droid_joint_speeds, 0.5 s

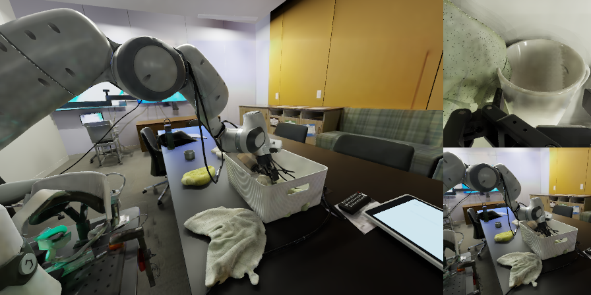R joints 10 57 7 -79 -18 153 32, 769 214 53, 29 4 -95, 7 100 6, 89. Camera 309 -341 445, 36 88 -30, 92 -39 -5

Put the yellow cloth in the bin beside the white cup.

[0.00, -0.36, 0.09, -0.09, 0.06, -0.40, -0.01, 0.00]
